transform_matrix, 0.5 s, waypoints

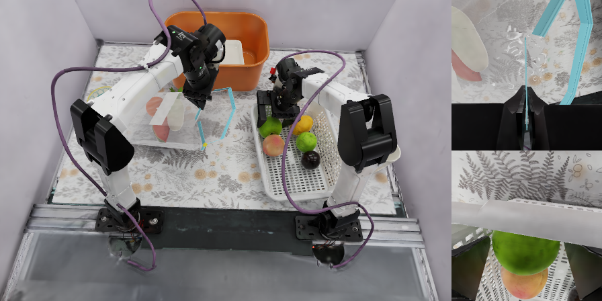R 343 -135 61, 19 28 -94, 19 -95 -24, 90. L 297 92 214, 29 -13 -95, -30 -95 4, 1. Camera -180 20 853, 46 0 -89, 4 -100 2
right matrix: 0.964 0.188 0.189 0.343 0.131 -0.952 0.278 -0.135 0.232 -0.243 -0.942 0.061; gripper: 0.090
left matrix: 0.909 -0.296 0.293 0.297 -0.269 -0.954 -0.128 0.092 0.317 0.037 -0.948 0.214; gripper: 0.001

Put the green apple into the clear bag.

right matrix: 0.968 0.184 0.172 0.338 0.132 -0.953 0.274 -0.133 0.214 -0.243 -0.946 0.049; gripper: 0.039
left matrix: 0.908 -0.296 0.295 0.297 -0.271 -0.955 -0.125 0.093 0.319 0.033 -0.947 0.214; gripper: 0.000
